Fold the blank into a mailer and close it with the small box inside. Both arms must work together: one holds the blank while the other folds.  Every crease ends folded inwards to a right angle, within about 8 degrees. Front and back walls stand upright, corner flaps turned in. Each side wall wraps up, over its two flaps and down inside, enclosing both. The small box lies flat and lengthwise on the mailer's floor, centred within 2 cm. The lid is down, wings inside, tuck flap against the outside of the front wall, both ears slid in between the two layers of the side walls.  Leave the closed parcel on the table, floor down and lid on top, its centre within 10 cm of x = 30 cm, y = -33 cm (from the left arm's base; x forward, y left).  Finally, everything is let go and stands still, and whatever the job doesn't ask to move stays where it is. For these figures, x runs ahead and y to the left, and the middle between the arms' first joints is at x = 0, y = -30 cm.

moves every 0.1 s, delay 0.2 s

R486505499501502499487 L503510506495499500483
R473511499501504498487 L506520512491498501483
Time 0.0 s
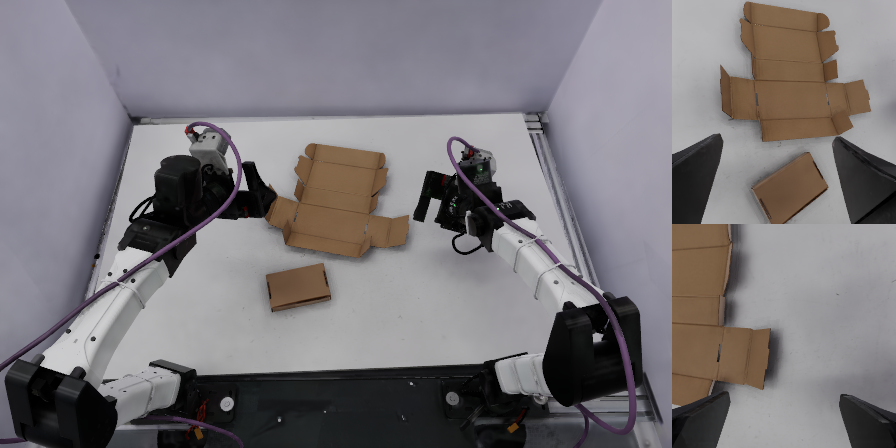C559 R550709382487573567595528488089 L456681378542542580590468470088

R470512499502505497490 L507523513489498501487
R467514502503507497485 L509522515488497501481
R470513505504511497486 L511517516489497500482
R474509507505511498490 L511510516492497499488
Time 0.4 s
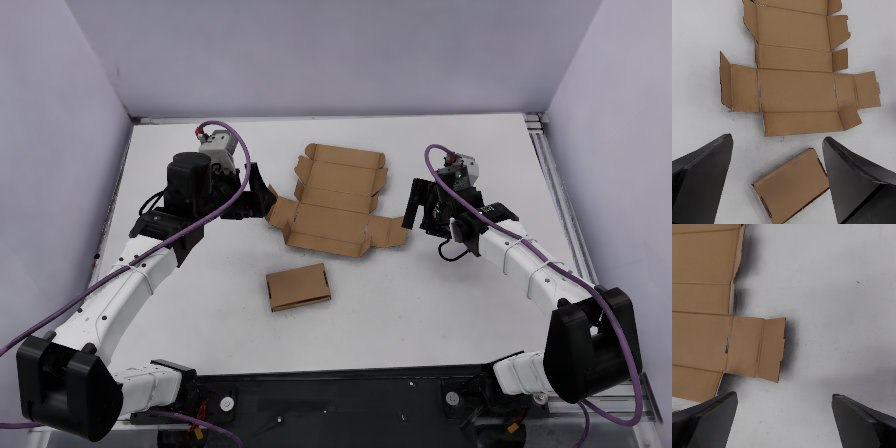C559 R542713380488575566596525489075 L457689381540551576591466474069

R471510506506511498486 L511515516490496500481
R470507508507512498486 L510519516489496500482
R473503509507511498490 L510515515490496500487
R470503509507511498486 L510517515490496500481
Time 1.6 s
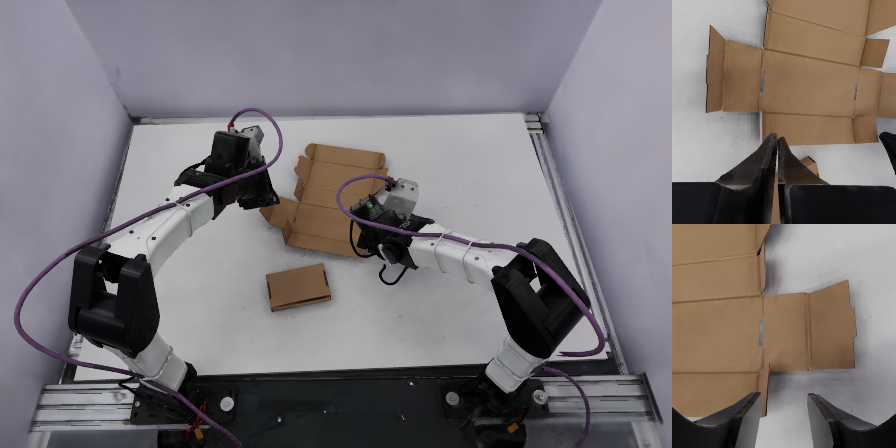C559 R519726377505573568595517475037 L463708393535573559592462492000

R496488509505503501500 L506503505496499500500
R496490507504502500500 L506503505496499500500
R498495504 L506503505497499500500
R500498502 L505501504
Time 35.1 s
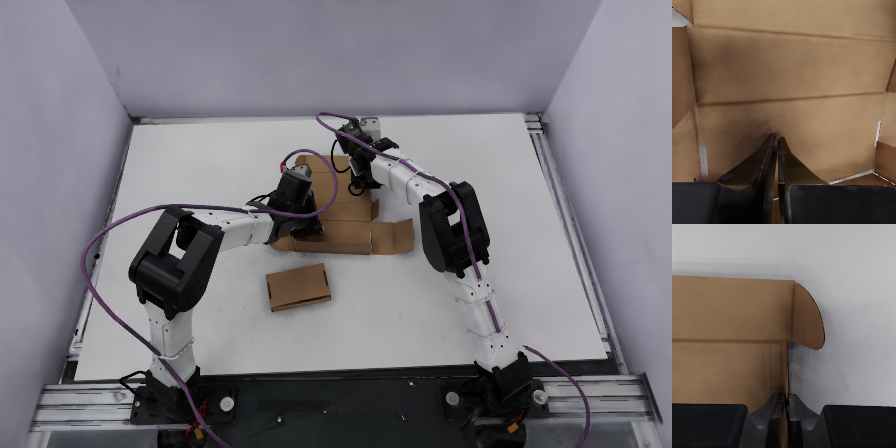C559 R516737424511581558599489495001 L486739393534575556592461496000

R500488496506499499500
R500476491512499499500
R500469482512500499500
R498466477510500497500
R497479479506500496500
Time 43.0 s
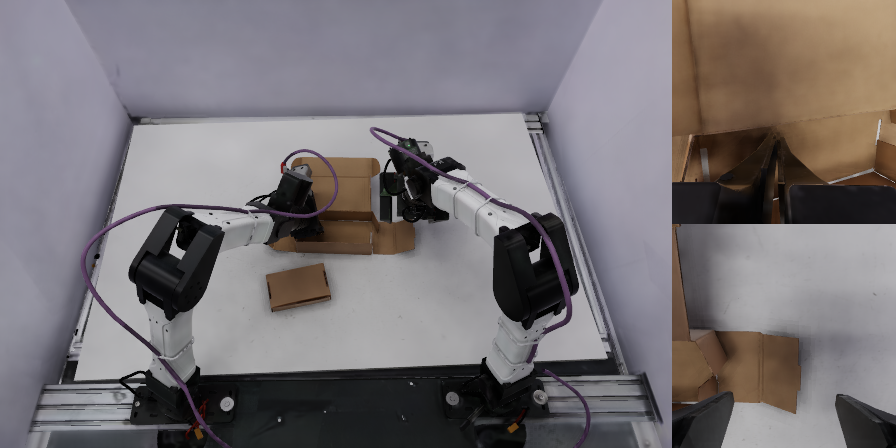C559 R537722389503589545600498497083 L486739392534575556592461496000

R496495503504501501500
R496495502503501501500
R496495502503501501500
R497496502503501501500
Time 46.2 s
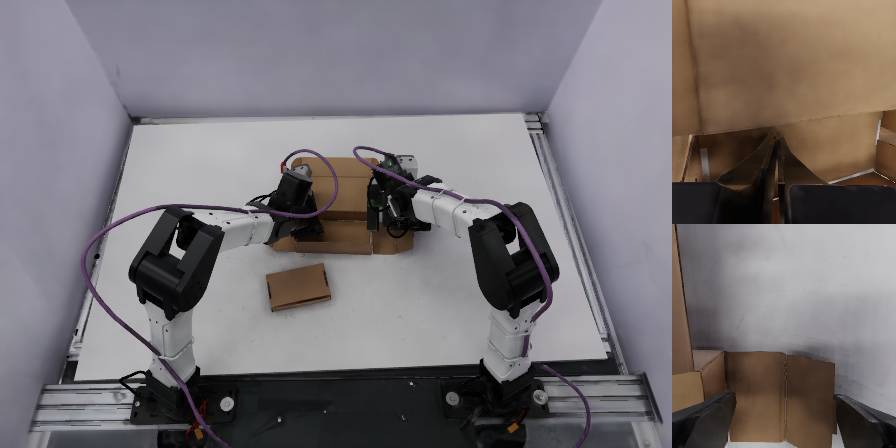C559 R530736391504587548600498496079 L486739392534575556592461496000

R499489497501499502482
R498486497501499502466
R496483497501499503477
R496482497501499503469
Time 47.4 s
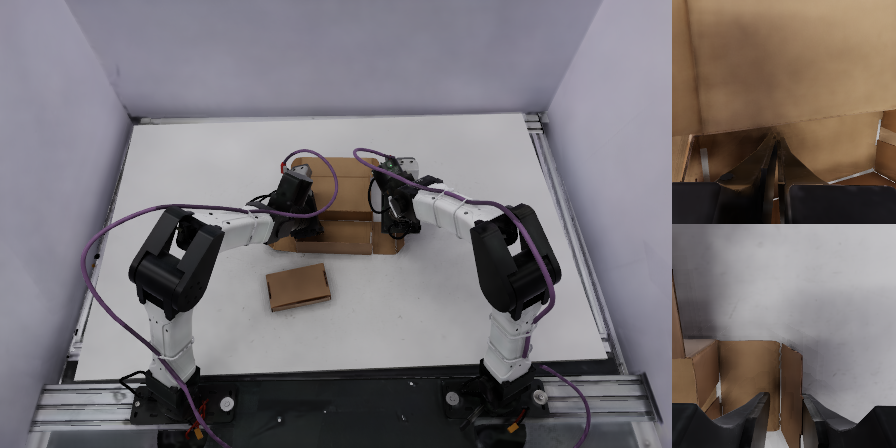C559 R531734389505588547600497496024 L486739392534575556592461496000

R498499500500499501486
R499507499499500500486
R500508499499500500490
R501508499
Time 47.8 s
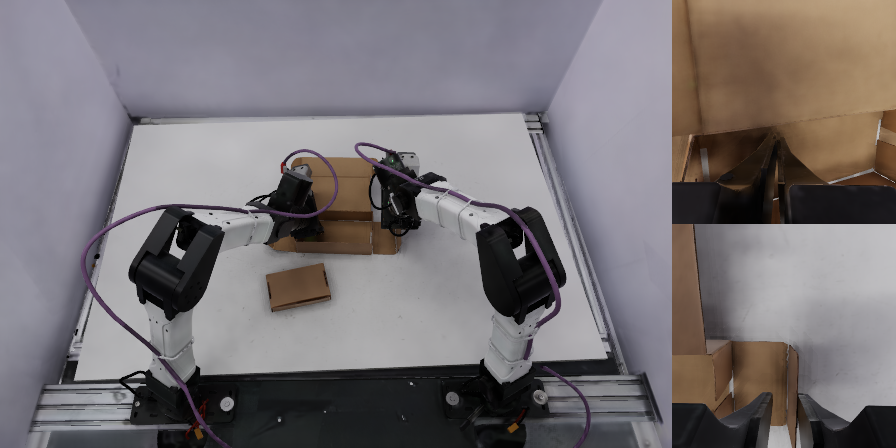C559 R530731390502587549600500496015 L486739392534575556592461496000

R501508499499500499490
R501508499499500499491
R501508499
R501508499
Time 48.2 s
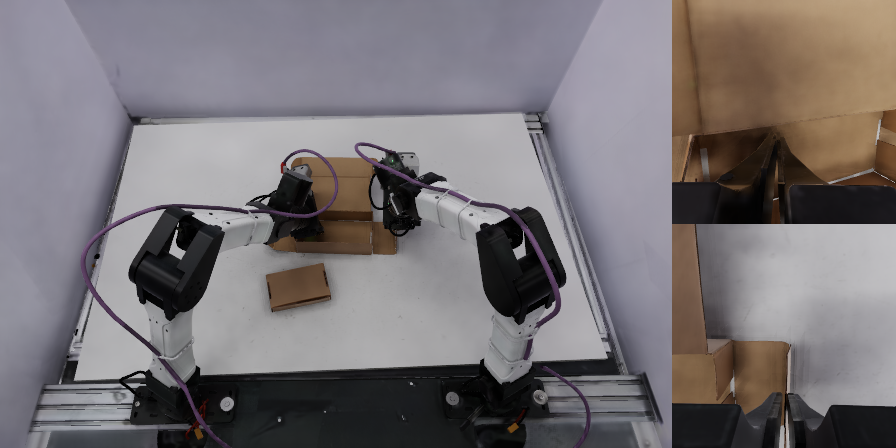C559 R530731390502587549600500497003 L486739392534575556592461496000

R501508499
R501508499
R501507499
R501507499
R501507499
R501507499
R501506499
R501506499
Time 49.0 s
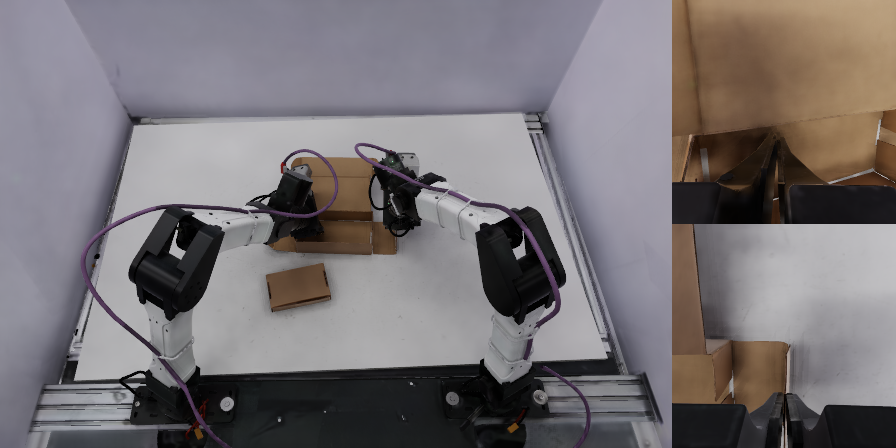C559 R530731390502587549600500497002 L486739392534575556592461496000

R501506499
R501506499
R501506499
R501506499
R499495499
R497484499
R492475500
R486466500
R478464500
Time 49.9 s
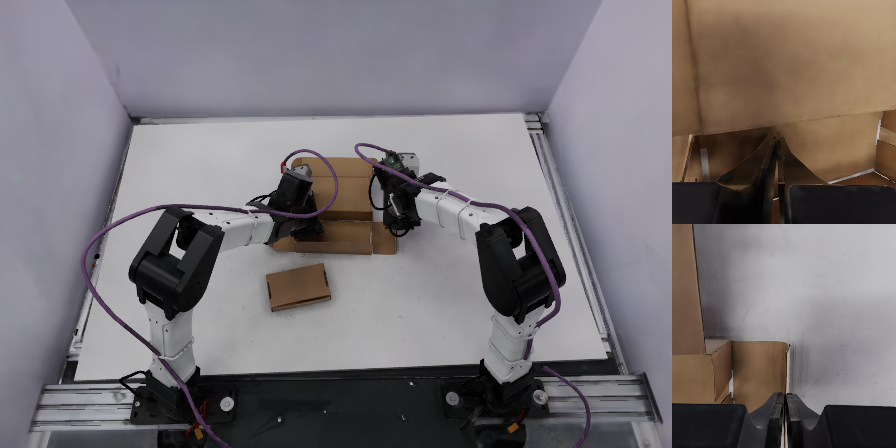C559 R530731390502587549600499497001 L486739392534575556592461496000

R471467500
R465475501
R460481501500501503499
R467488501500501505516
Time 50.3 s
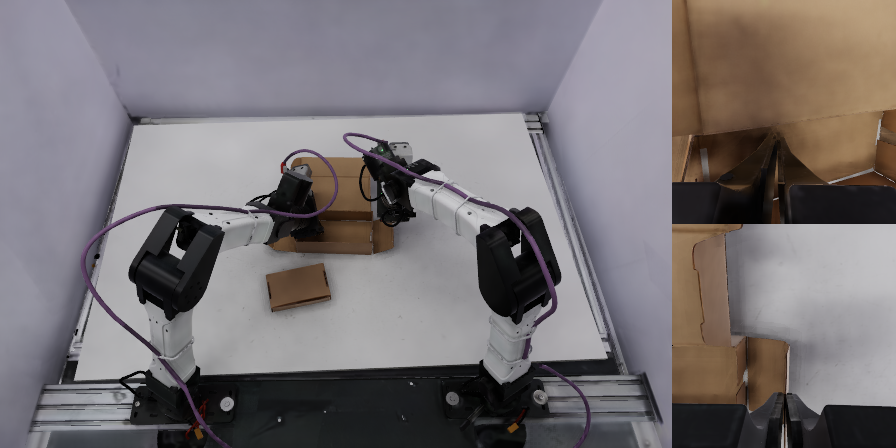C559 R526722390506587548600495497001 L486739392534575556592461496000

R474493501500501506516
R483498501500501506514
R495494502500502503500
R498490503501502503500
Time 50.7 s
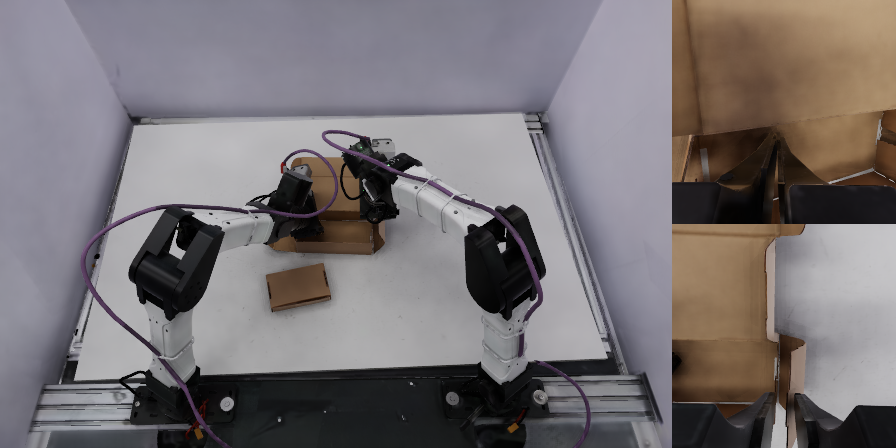C559 R517721390504588548600497498016 L486739392534575556592461496000

R499490503
R500490503
R501491502
R502494500
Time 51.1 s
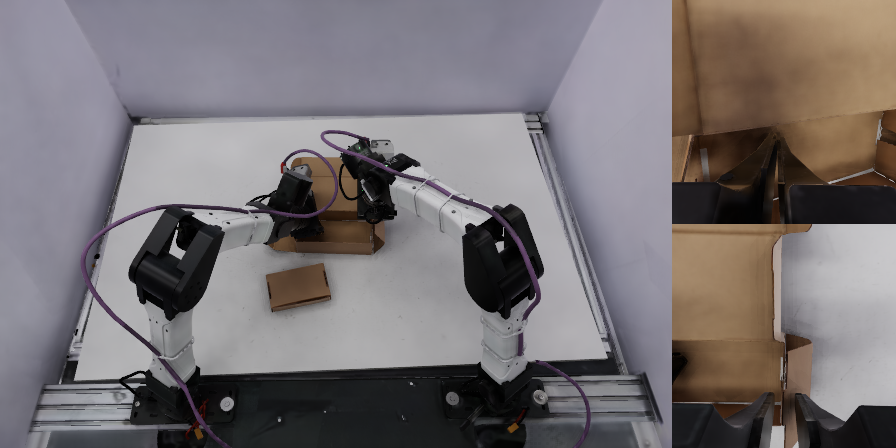C559 R516721390502588548600499497016 L486739392534575556592461496000

R503476498
R503455498
R503457499
R504475497
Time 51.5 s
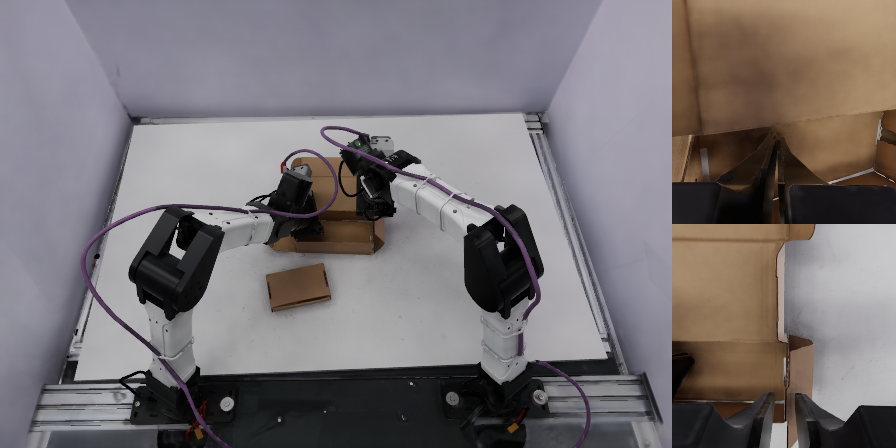C559 R515717391502588548600500497016 L486739392534575556592461496000

R521500490496500496510
R530507489496500496510
R535506492498500497508
R529502494
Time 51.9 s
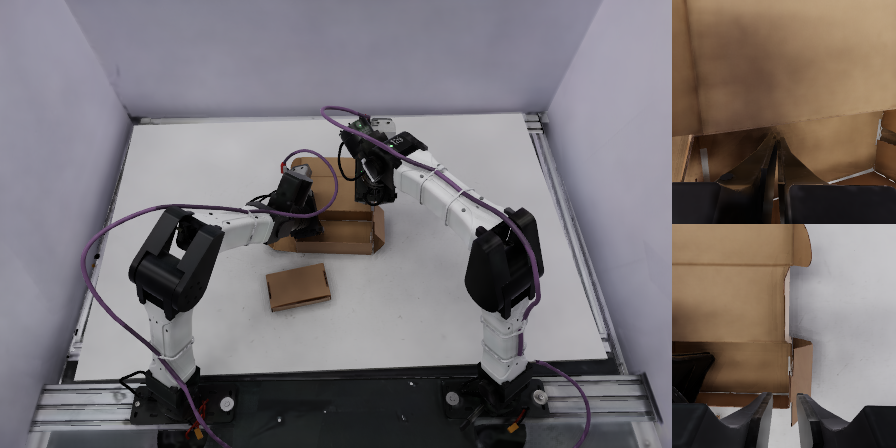C559 R515707392501587550600501496022 L486739392534575556592461496000

R521497498501497499510
R516497499502496500509
R516501498501496499507
R518502498501497499500
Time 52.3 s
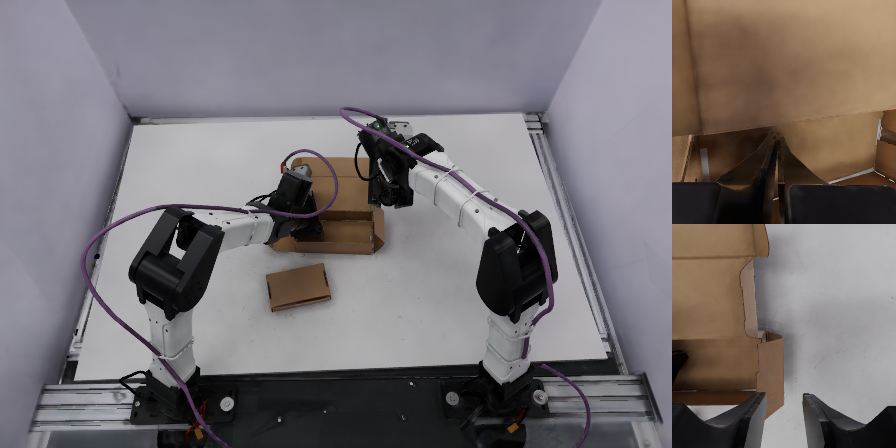C559 R523708390503588547600500494032 L486739392534575556592461496000

R515500499501497499500
R513500498502497499500
R513500498501497499500
R514501497501497499500
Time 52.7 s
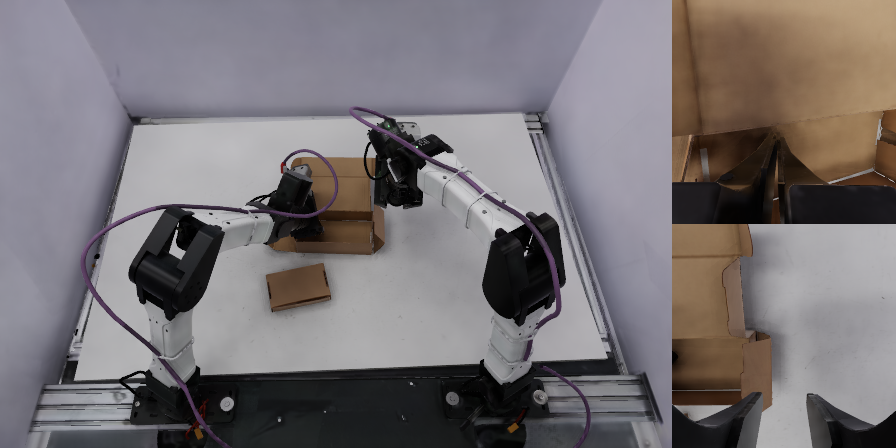C559 R527709390503588547600500494035 L486739392534575556592461496000

R511500498501497499500
R509501498501497499500
R505500498502497499500
R505500498501497499500
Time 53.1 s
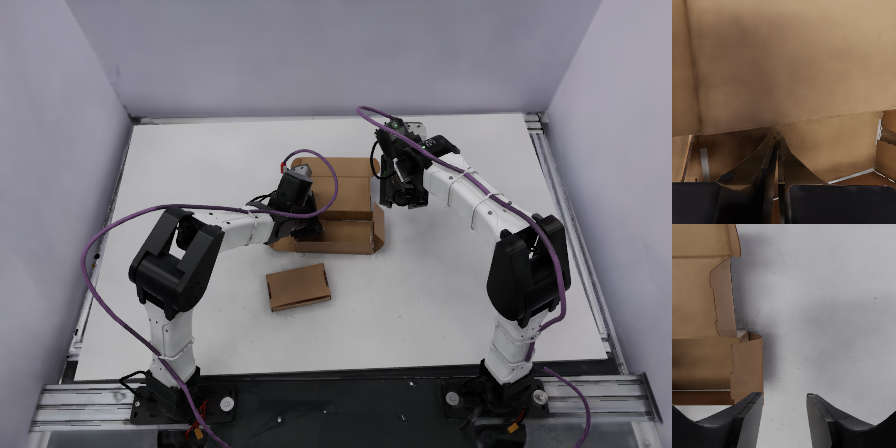C559 R530709390503588547600500494035 L486739392534575556592461496000

R505500498501497499500
R505500498501497499500
R504500498
R503500499
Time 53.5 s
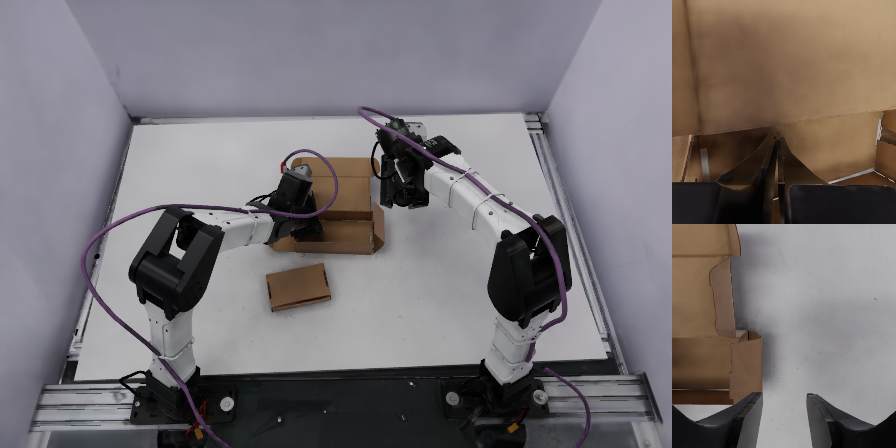C559 R530709390502588547600500495035 L486739392534575556592461496000

hold
hold
hold
hold
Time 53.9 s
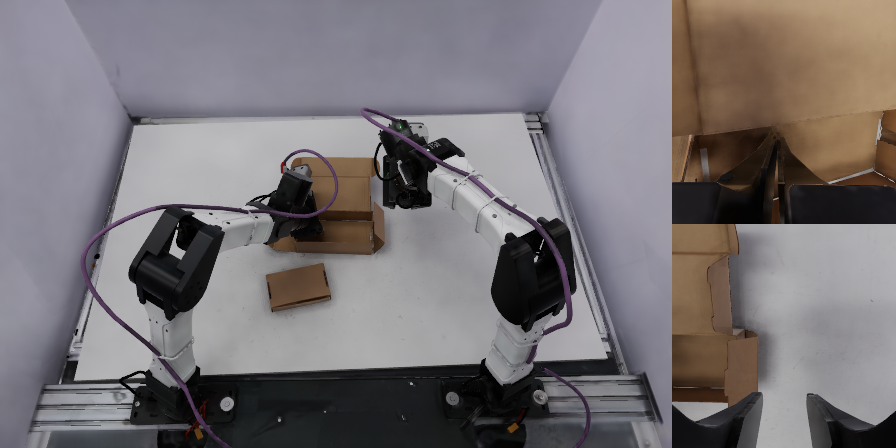C559 R531708390502588548600500497035 L486739392534575556592461496000

hold
R501516499500500500512
R502531500500500500512
R502530500500500500509
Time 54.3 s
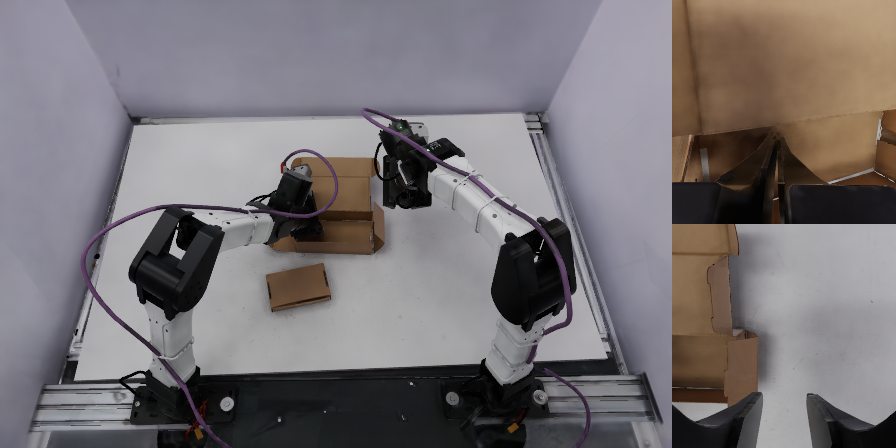C559 R531709390502587548600500497037 L486739392534575556592461496000

R500524504501500501507
R497517508503500501507
R494513507503500501505
R493510504
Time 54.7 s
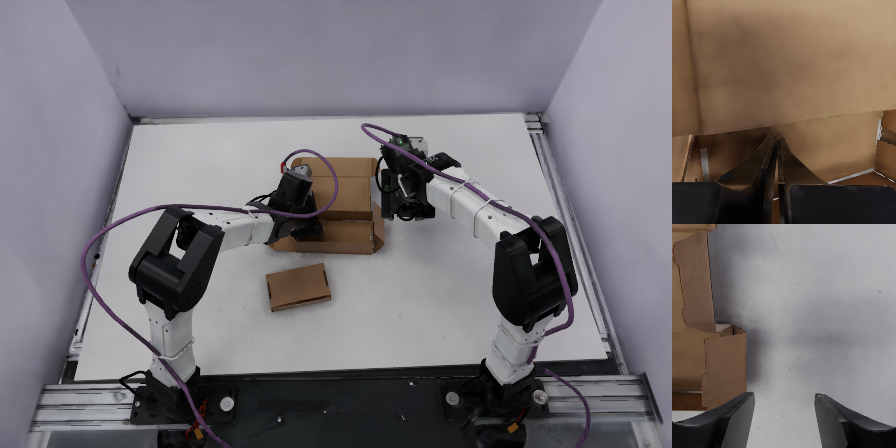C559 R533718388502588547600499497051 L486739392534575556592461496000

R482505505
R472503504
R464505504
R460506505
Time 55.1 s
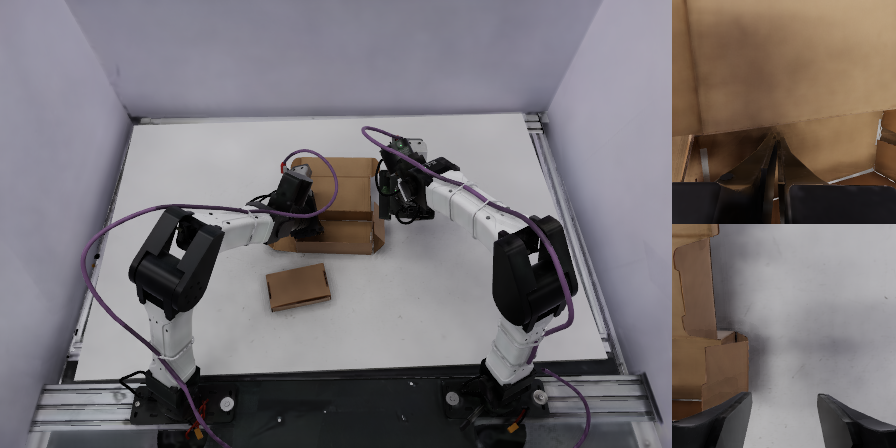C559 R531719389501587549600500498053 L486739392534575556592461496000

R465512504499503499500
R470518503499504499500
R478524503499505498500
R482527503500505498500
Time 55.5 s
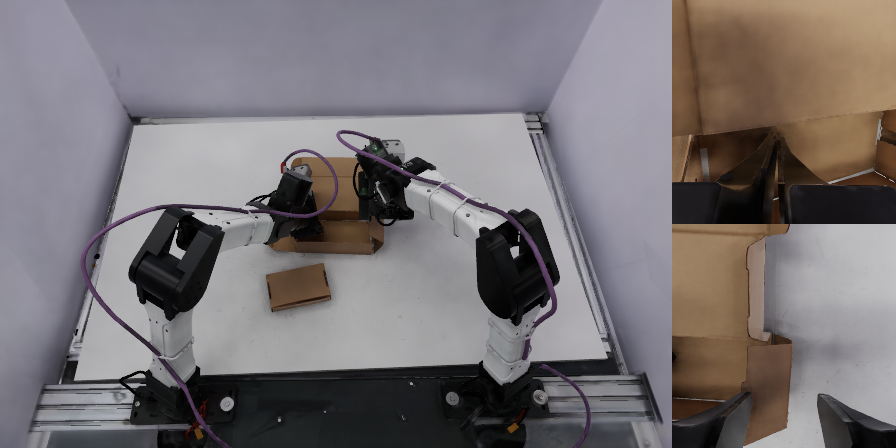C559 R520721390499587549600501501053 L486739392534575556592461496000

R492528506501504499500
R499529506502504500500
R503526504501504499500
R508524502500503498500
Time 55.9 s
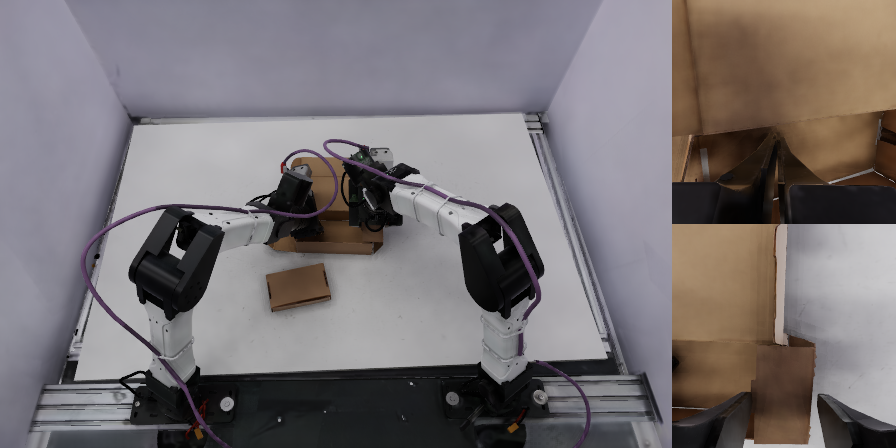C559 R516727389500588548600500500053 L486739392534575556592461496000

R511518504501503499500
R514518503500503499500
R512514502500503498500
R505506503
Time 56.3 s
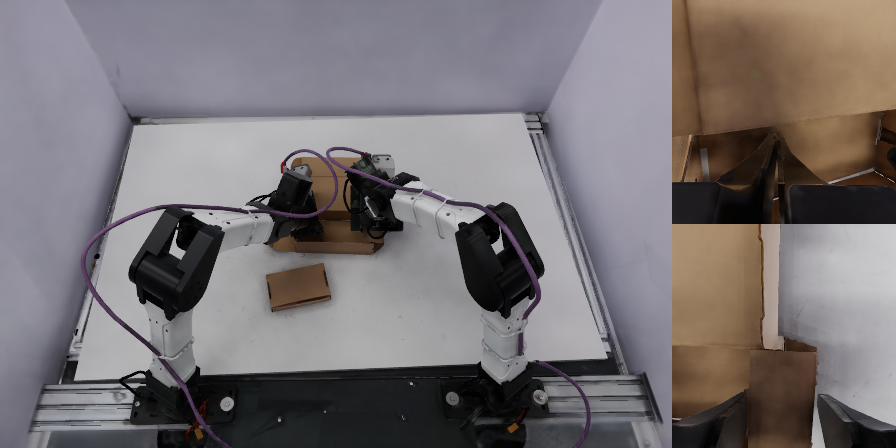C559 R518733389500588548600501499053 L486739392534575556592461496000

R500502504
R497502502501500499483
R494503501500500499483
R492503501500500498487
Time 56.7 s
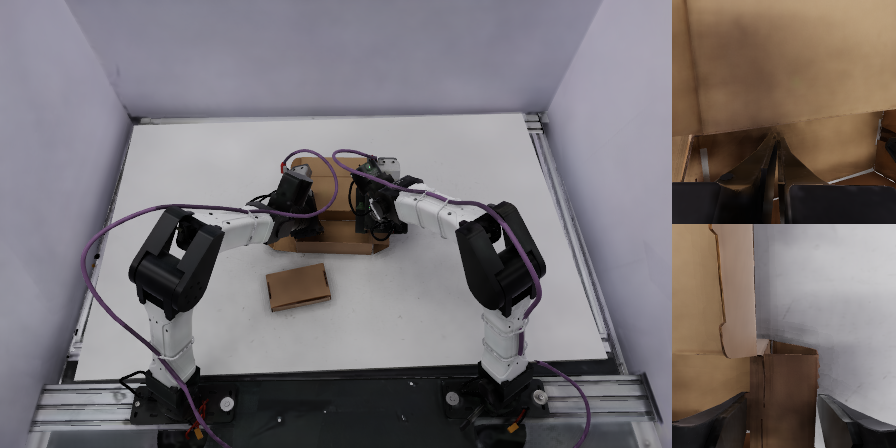C559 R520735390501588548600501497051 L486739392534575556592461496000

R492503502500501498490
R490503502500501498472
R488503502500501499472
R488503502500500499460
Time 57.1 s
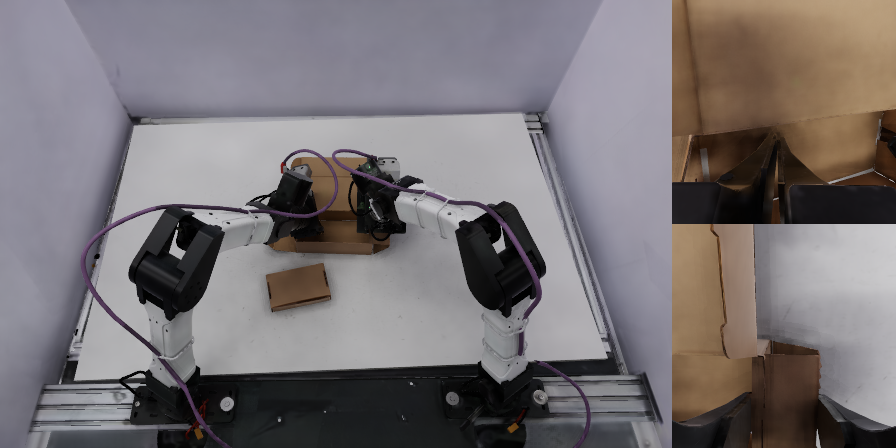C559 R520735390501588548600500497047 L486739392534575556592461496000

R487503502500500500460
R487503502500500500460
R488503502
R488503502
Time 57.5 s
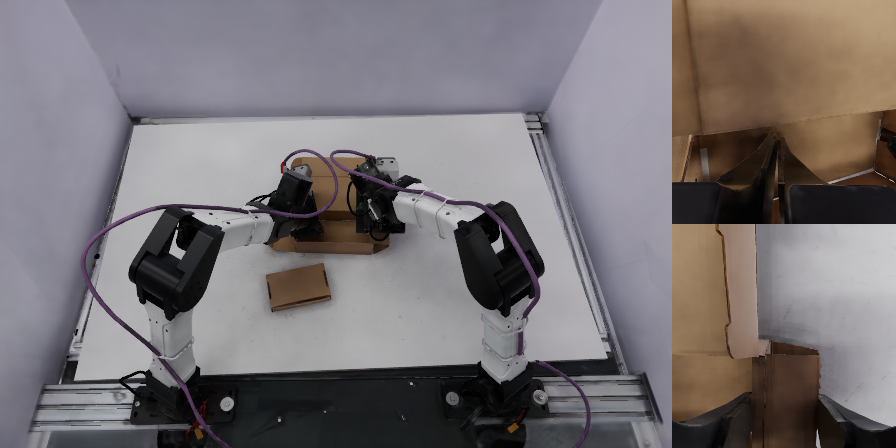C559 R520735390502587549600499497047 L486739392534575556592461496000

R488503502
R488503502
R488503502
R489503502
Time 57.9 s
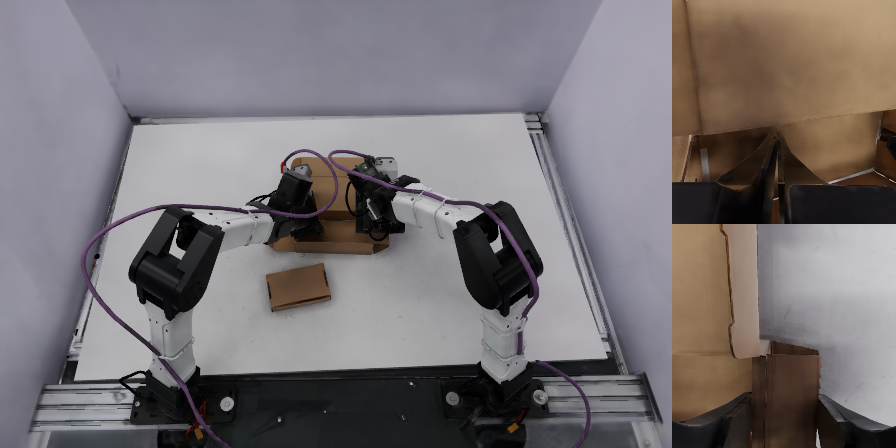C559 R520735390504587549600497497047 L486739392534575556592461496000

R490503502500501504490
R491503502500501504490
R490503502500501504490
R490503502500501504490
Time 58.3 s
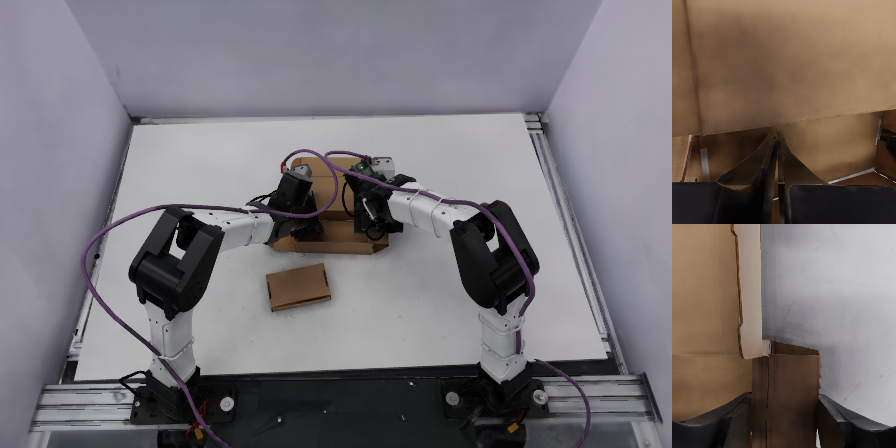C559 R519735390506587548600495497047 L486739392534575556592461496000

R491503502500501504490
R491503502500501505490
R491503502500501505490
R492503502500500505490
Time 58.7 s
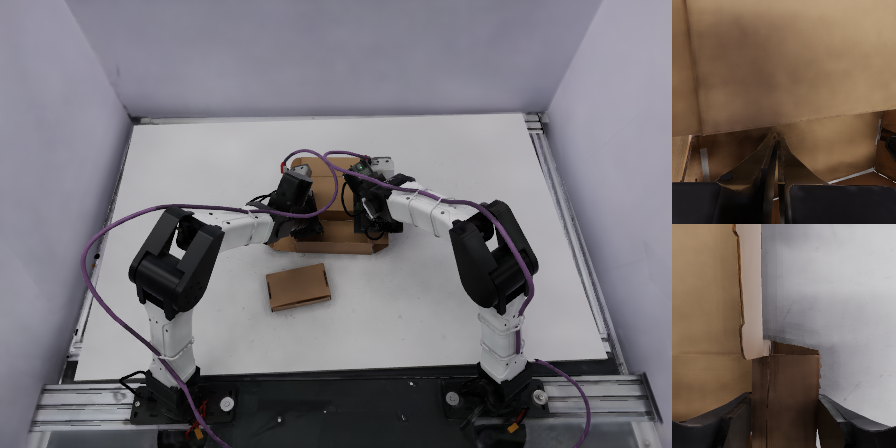C559 R519735390506587548600494497047 L486739392534575556592461496000

R494502501500500505490
R496502501500500505504
R498501500500500505500
R500501499500500505514
R501501498500500505514
R502501498500500504512
